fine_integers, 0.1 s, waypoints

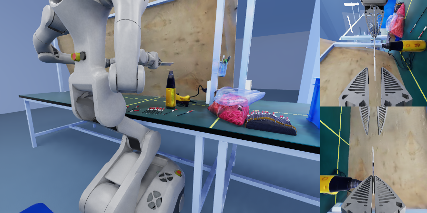R 507 -31 342, 98 18 -1, 1 0 100, 5. L 543 150 343, 61 -79 -2, -2 0 -100, 41. Camera -435 -601 253, 84 50 -20, 51 -86 0
50720,-3097,34181,11302,13457,13394,456,54258,15040,34251,-6476,18641,-18423,4056

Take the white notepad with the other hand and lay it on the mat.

51164,-730,34381,11149,13502,13532,0,54532,14971,34451,-6360,18539,-18452,4027
